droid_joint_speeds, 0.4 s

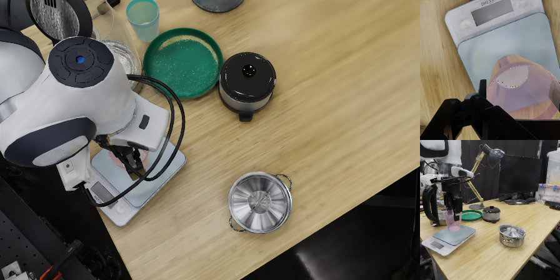R joints -14 -1 1 -152 2 150 5, 406 -94 109, -3 1 -100, 36 93 0, 74. Camera 339 -367 861, 24 22 -94, 68 -73 0

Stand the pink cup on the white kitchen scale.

[0.00, 0.07, 0.00, 0.01, -0.03, 0.06, 0.05, 0.62]
